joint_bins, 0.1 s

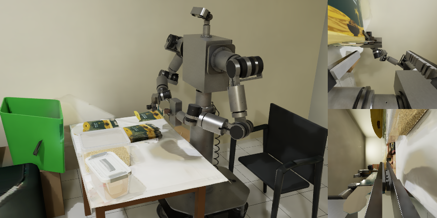R joints 110 -63 6 88 44 25 -107, 308 -89 189, 42 91 -1, -1 -1 -100, 2. L joints -87 -72 142 -113 -87 31 -13, 264 46 265, 8 -100 -1, 0 -1 100, 78. Camera 905 1739 908, -32 -88 -34, -94 34 0

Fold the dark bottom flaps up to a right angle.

128 129 130 131 128 126 127 0 128 131 127 125 128 128 126 254
